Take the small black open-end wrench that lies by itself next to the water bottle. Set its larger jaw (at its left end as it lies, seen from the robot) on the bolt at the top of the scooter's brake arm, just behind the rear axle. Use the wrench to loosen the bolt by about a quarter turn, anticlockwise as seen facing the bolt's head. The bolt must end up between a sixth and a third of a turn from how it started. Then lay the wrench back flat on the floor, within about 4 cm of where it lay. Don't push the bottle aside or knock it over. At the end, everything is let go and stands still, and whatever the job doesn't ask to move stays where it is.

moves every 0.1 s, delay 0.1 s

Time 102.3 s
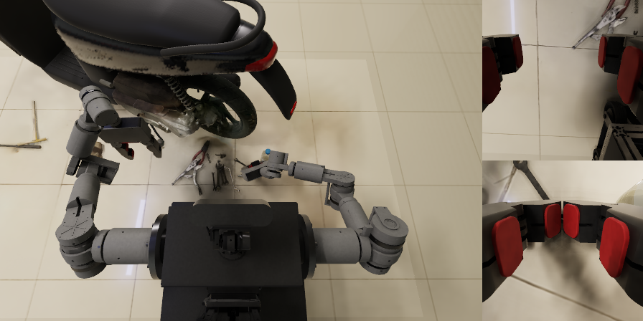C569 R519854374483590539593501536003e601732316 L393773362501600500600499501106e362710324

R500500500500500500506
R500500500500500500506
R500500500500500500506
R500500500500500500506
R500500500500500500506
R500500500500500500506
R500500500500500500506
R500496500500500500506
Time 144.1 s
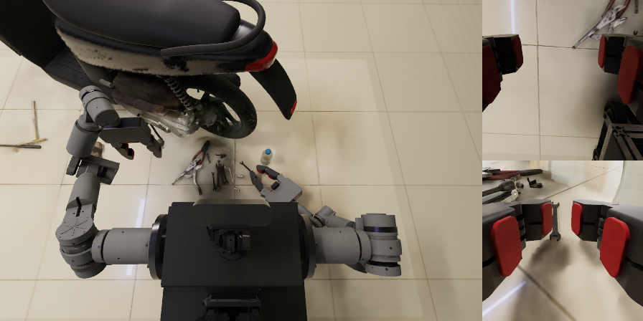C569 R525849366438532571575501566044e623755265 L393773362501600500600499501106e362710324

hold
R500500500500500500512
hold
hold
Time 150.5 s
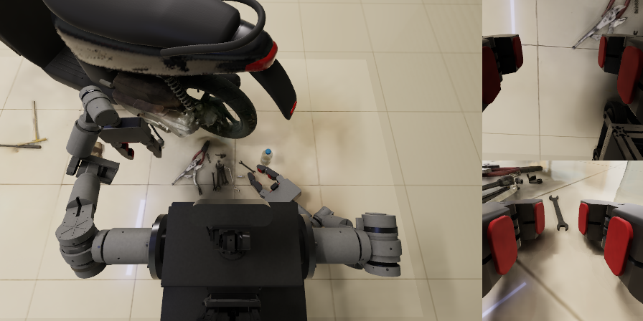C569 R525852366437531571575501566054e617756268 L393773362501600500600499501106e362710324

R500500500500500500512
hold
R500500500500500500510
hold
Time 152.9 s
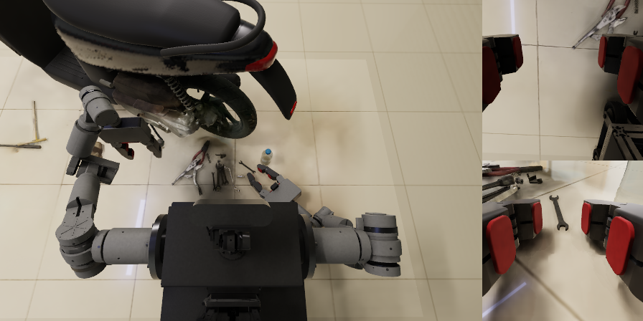C569 R525853366437531571575501566054e617756268 L393773362501600500600499501106e362710324

R500500500500500500513
hold
hold
R500500500500500500514
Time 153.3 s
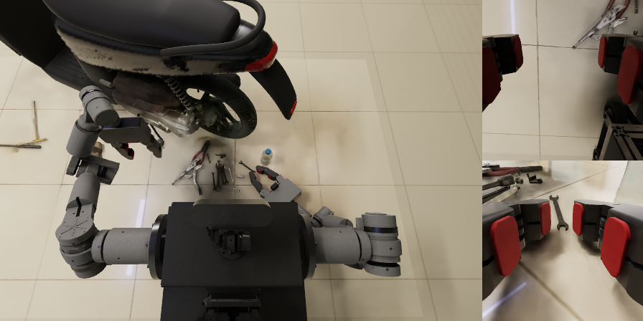C569 R525852366437531571575501566052e617756268 L393773362501600500600499501106e362710324

hold
hold
R501500500500500500513
hold
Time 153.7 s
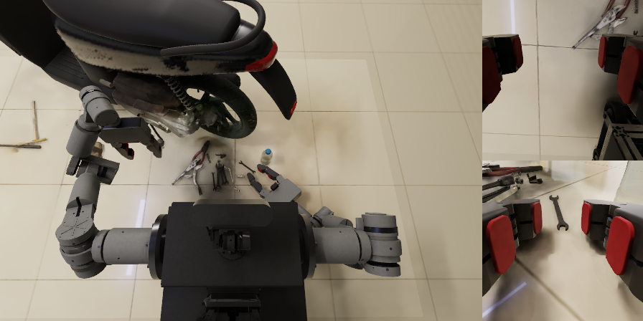C569 R525853366437531571575501566057e617756268 L393773362501600500600499501106e362710324

R500500500500500500509
R499499501500500500496
R499497501500500500488
R499497501500500500521
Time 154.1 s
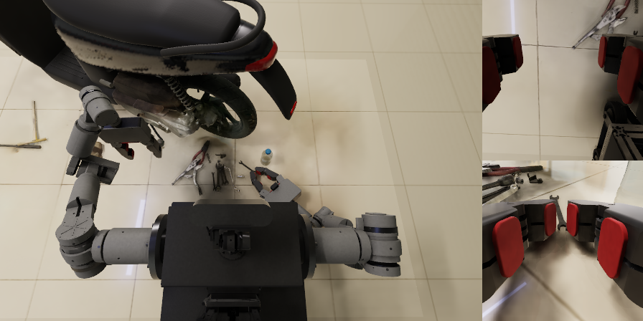C569 R524852366437531571575501566039e617756268 L393773362501600500600499501106e362710324

R500497501
R500499501500500500506
R500500501500500500513
hold
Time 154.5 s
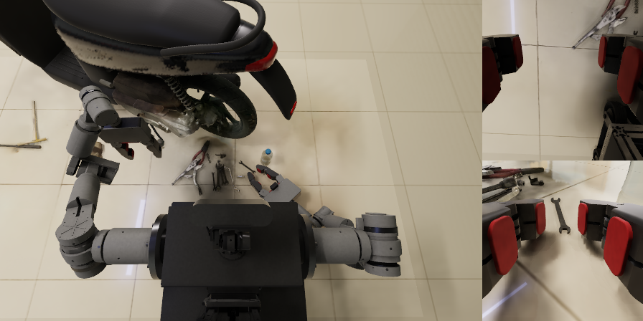C569 R524852366437532571575501566048e618756268 L393773362501600500600499501106e362710324

R500500500500500500508
R500500500500500500506
hold
R500500500500500500514
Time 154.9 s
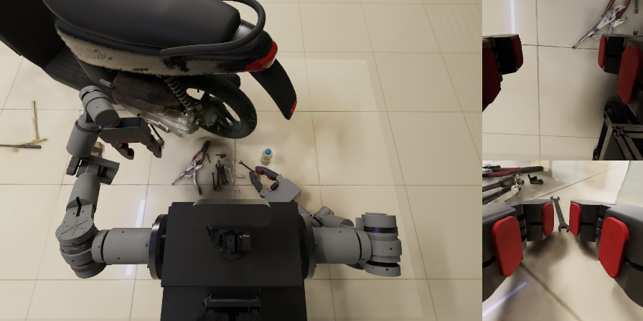C569 R524852366437532571575501566043e618756268 L393773362501600500600499501106e362710324

hold
hold
R500500500500500500515
hold
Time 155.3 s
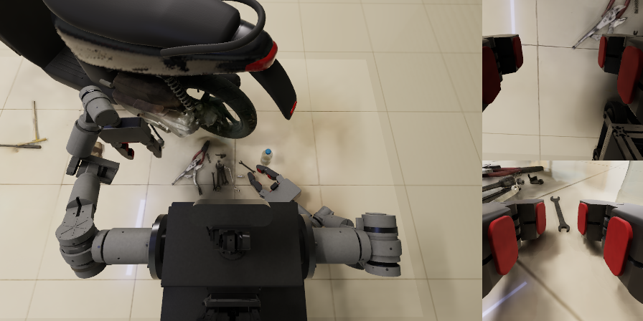C569 R524852366437532571575501566051e618756268 L393773362501600500600499501106e362710324

R500500500500500500505
R500500500500500500512
hold
R500500500500500500511
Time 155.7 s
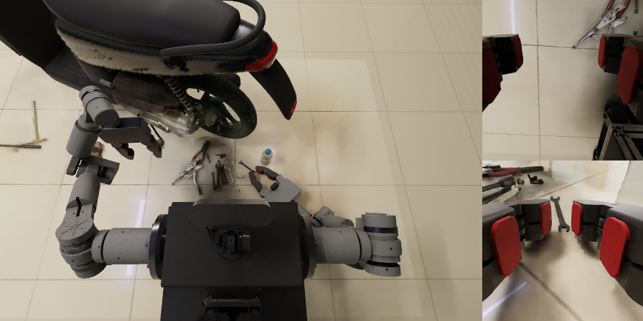C569 R524852366437532571575501566044e618756268 L393773362501600500600499501106e362710324

hold
hold
R500500500500500500514
hold
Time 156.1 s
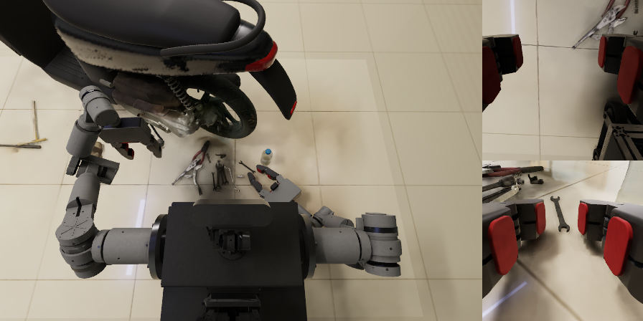C569 R524852366437532571575501566052e618756268 L393773362501600500600499501106e362710324

hold
R500500500500500500516
hold
R500500500500500500509
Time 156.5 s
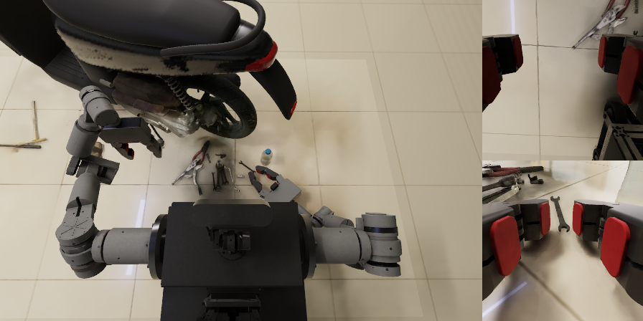C569 R524852366437532571575501566045e618756268 L393773362501600500600499501106e362710324

R500500500500500500506
hold
R500500500500500500514
hold
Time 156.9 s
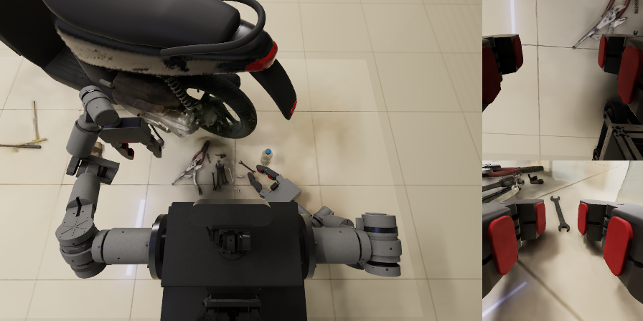C569 R524852366437532571575501566052e618756268 L393773362501600500600499501106e362710324

hold
R500501500500500500517
R500502500
R500501500500500500506
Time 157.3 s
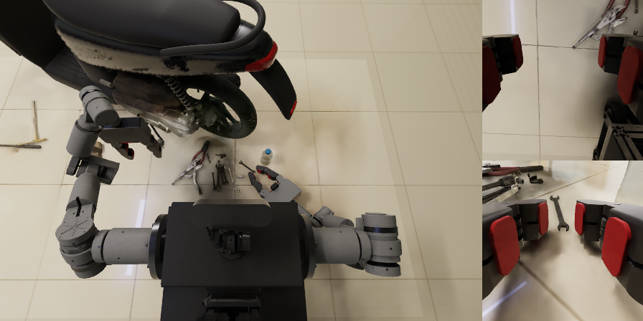C569 R525852366437532571575501566043e618756268 L393773362501600500600499501106e362710324

R500501500500500500513
R500502501
R500502500500500500512
R499502500
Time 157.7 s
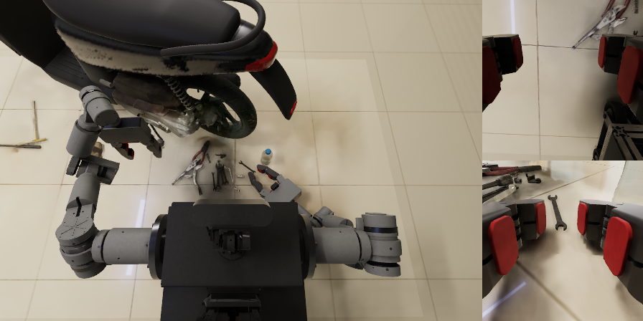C569 R525853367438532572576501565050e617756268 L393773362501600500600499501106e362710324

hold
R500502500500500500507
R500502499
R500502499500500500511
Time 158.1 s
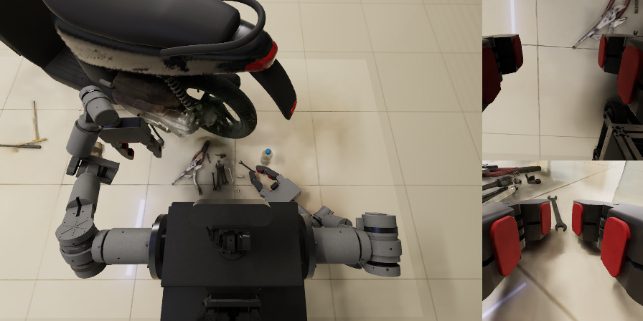C569 R525853367438531572576501565044e616756269 L393773362501600500600499501106e362710324

R500502500
R500503500500500500509
R500503500
R501503499
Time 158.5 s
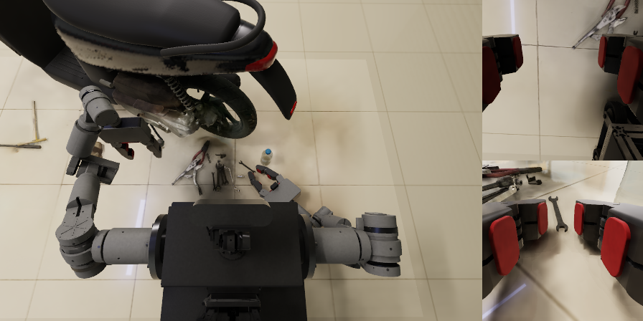C569 R524853367437530572575501566048e615757269 L393773362501600500600499501106e362710324

R500500500
hold
hold
hold
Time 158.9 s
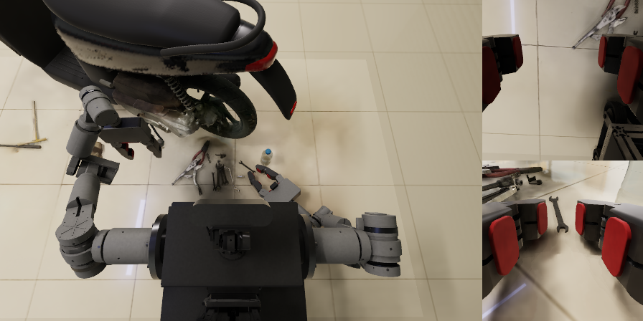C569 R524853367437531572575501566047e615757269 L393773362501600500600499501106e362710324

hold
R500501499500500500510
R500501500
R500501500500500500509
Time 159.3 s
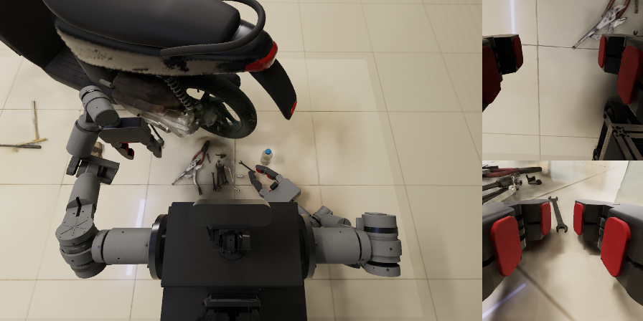C569 R524853368437531572576501565045e615757269 L393773362501600500600499501106e362710324

hold
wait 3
R501502500
R501502500
hold
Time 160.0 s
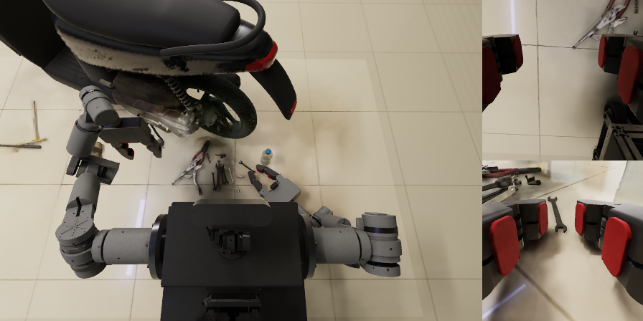C569 R524853368437530572576501565048e615757270 L393773362501600500600499501106e362710324

hold
hold
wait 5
R500502499500500500460
R500502499500500500460
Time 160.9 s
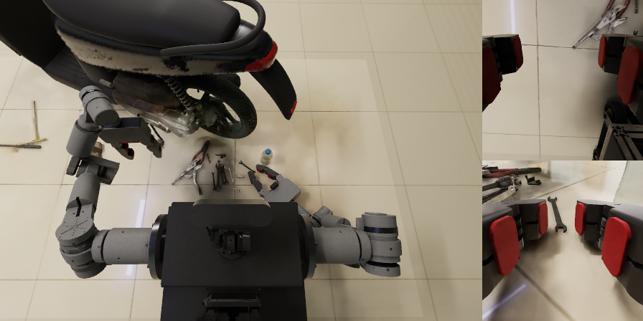C569 R524853368437530572576501565033e614757270 L393773362501600500600499501106e362710324

R501501500500500500494
hold
R500500500
hold
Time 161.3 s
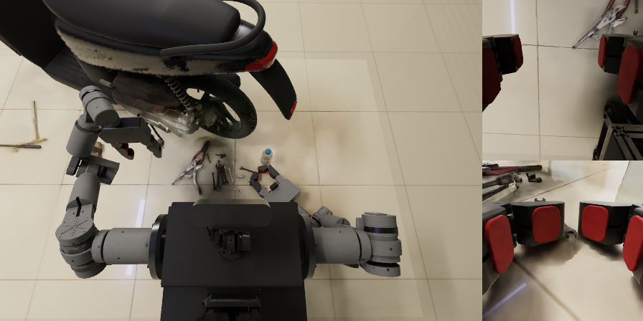C569 R524854367437531572575501566002e614757270 L393773362501600500600499501106e362710324

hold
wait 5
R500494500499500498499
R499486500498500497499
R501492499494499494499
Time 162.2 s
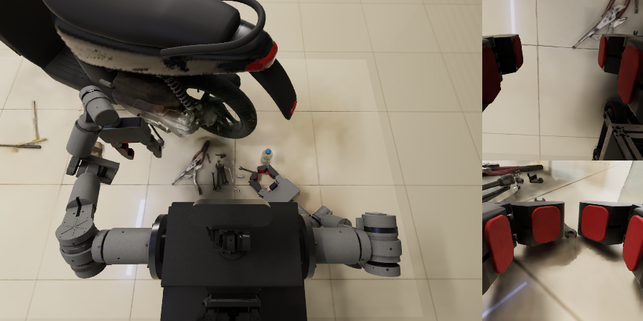C569 R523852367437532571575501566001e618756268 L393773362501600500600499501106e362710324

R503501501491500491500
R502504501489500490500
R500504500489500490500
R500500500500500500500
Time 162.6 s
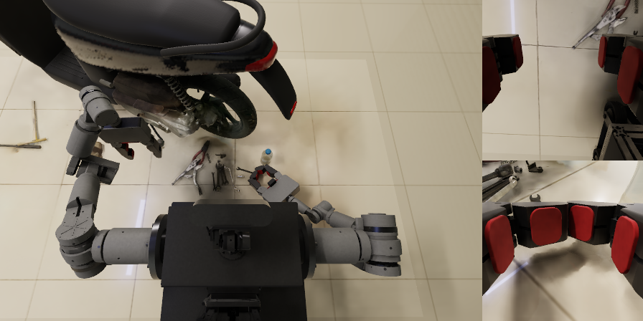C569 R523851367442548566575500566001e629753265 L393773362501600500600499501106e362710324

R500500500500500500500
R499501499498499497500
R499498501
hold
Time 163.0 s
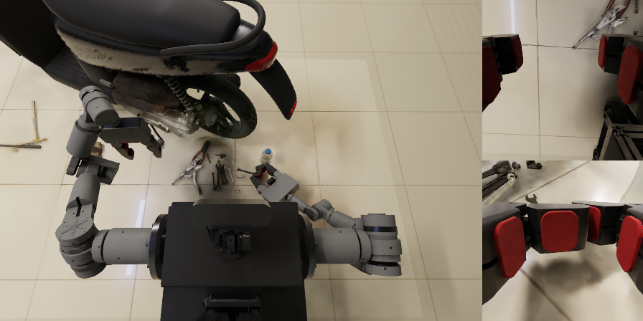C569 R524851368443550565575500566000e629753263 L393773362501600500600499501106e362710324

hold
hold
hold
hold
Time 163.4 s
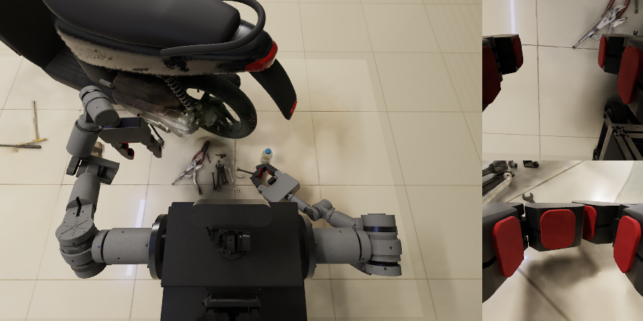C569 R524851368444551565576500565001e630753263 L393773362501600500600499501106e362710324

hold
hold
hold
hold
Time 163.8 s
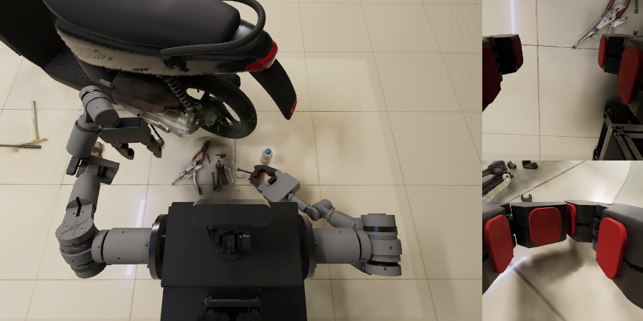C569 R524851368444551565576500565001e630753263 L393773362501600500600499501106e362710324

hold
hold
hold
hold
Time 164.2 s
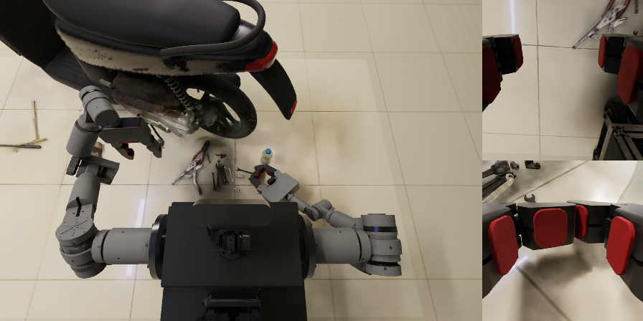C569 R523851368443551565575500566000e629753263 L393773362501600500600499501106e362710324

hold
hold
hold
hold
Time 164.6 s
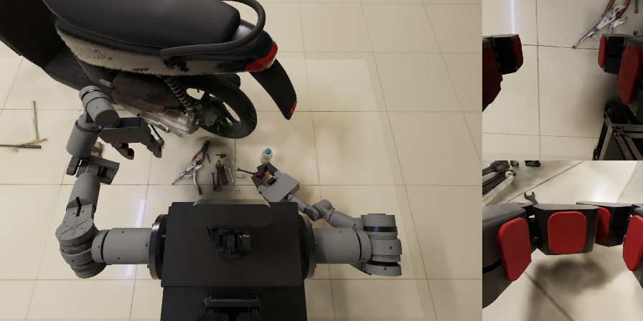C569 R524851368444551565576500565001e630753263 L393773362501600500600499501106e362710324

hold
hold
hold
hold
